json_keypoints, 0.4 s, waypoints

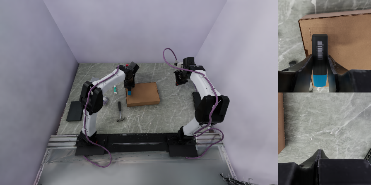R 371 -301 161, 45 11 -89, 22 -98 -1, 0. L 378 55 107, 39 -1 -92, 0 -100 1, 26. Camera -124 5 855, 52 -3 -86, -2 -100 2
{"right": {"points": [317.1, -313.7, 267.2, 368.8, -291.3, 160.9, 373.1, -310.8, 160.7]}, "left": {"points": [331.2, 56.3, 217.3, 377.5, 31.9, 106.9, 377.7, 78.4, 106.5]}}

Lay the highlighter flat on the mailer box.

{"right": {"points": [316.7, -313.8, 267.1, 368.9, -291.3, 161.0, 373.2, -310.8, 160.9]}, "left": {"points": [327.4, -9.2, 224.4, 370.5, -36.0, 113.8, 375.7, 4.1, 113.4]}}
